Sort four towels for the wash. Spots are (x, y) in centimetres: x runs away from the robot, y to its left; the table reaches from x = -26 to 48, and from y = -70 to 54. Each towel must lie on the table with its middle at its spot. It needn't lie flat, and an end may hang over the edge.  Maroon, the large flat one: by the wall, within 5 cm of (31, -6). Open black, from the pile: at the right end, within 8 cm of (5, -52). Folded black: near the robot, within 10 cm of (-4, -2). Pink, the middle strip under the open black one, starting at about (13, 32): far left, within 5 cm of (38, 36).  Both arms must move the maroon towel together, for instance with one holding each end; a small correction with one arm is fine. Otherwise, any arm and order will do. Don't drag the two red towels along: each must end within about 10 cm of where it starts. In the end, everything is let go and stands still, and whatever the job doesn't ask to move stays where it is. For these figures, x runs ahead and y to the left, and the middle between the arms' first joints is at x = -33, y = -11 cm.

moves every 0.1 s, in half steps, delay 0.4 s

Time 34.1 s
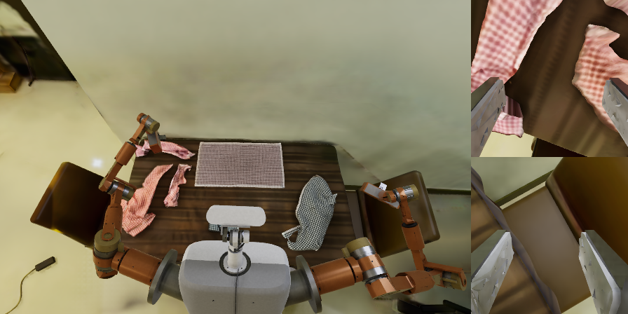C559 R669805383526588540584500445033e688780289 L395811458501599511530510405049e360771381

hold
hold
hold
hold
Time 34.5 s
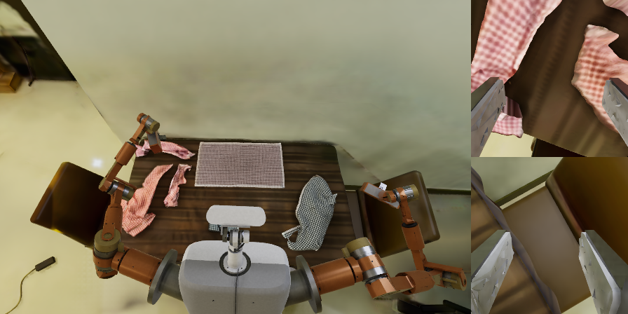C559 R669805383526588540584500445033e688780289 L395811458501599511530510405049e360771381

hold
hold
hold
hold
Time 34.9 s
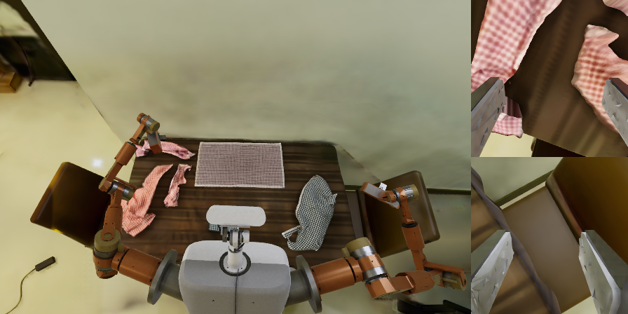C559 R669805383526588540584500445033e688780289 L395811458501599511530510405049e360771381

hold
hold
hold
hold
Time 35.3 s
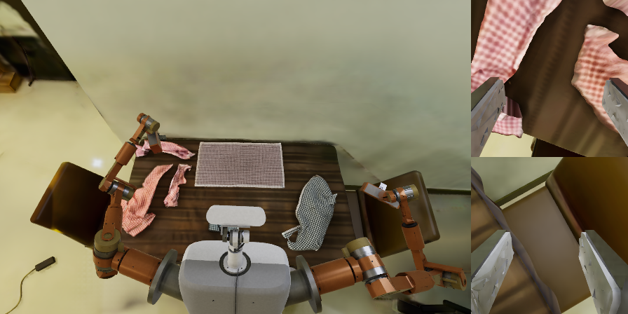C559 R669805383526588540584500445033e688780289 L395811458501599511530510405049e360771381

done
